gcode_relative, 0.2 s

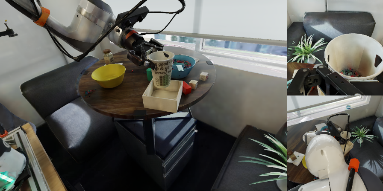R 573 -284 174, 10 -90 -42, -99 -10 -2, 79. Camera 214 -579 393, 52 60 -61, 69 -71 -12

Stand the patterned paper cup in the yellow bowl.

G91 G1 X-0.4 Y-0.1 Z-0.3 A-0.1 B0.2 C0.0 S78.8
